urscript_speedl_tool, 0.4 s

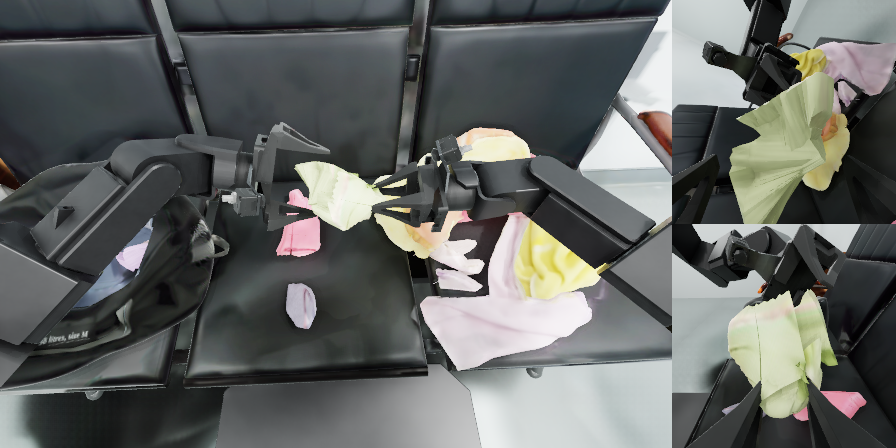R 63 375 269, -99 12 -1, -1 1 100, 32. L -33 353 280, 97 26 2, -22 84 -50, 98. Base. Camera 647, 0 86 51, 100 0 0

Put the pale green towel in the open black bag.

speedl(in_tool([0.001, 0.001, 0.000, 0.00, 0.00, 0.00]), a=5) # right
rq_move(255) # right
speedl(in_tool([0.015, 0.003, 0.076, 0.00, 0.04, 0.00]), a=5) # left
rq_move(113) # left
set_base([0.000, 0.000, 0.000])
